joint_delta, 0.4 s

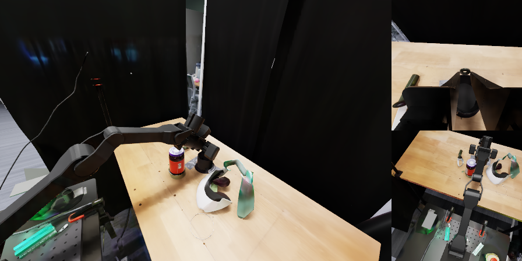R joints 8 151 132 -18 -3 0, 685 113 113, 78 18 -59, 19 -98 -4, 17. Camera 332 -320 501, 48 74 -47, 85 -53 3

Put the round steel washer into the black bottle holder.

R500527514493500500496
